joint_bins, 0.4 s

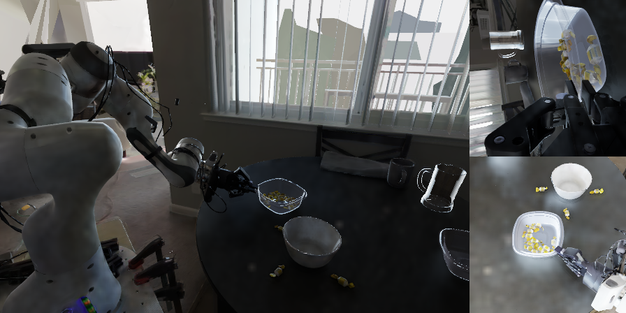R joints 82 65 -48 -114 -63 146 64, 594 178 61, 75 -60 -29, -23 17 -96, 9. Camera 52 -502 585, 51 76 -41, 83 -55 0

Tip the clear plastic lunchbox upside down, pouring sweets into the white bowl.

136 105 116 113 120 127 119 1
